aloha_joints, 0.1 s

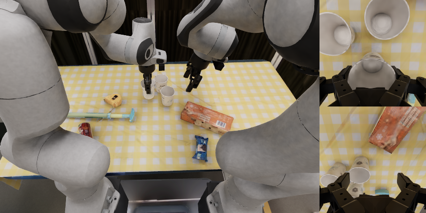R joints -10 -8 25 -146 32 137 32, 424 -92 175, -3 31 -95, -100 -6 1, 85. L joints -15 12 -4 -135 -1 147 23, 483 85 93, -1 -2 -100, -100 -7 1, 69. Camera -196 -2 739, 65 3 -76, 4 -100 -1
[-0.256, 0.205, -0.062, -2.364, -0.015, 2.571, 0.410, 0.81, -0.171, -0.145, 0.429, -2.551, 0.563, 2.395, 0.553, 1.00]

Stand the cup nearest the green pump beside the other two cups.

[-0.270, 0.236, -0.050, -2.357, 0.026, 2.593, 0.375, 0.81, -0.168, -0.154, 0.462, -2.565, 0.472, 2.422, 0.652, 1.00]
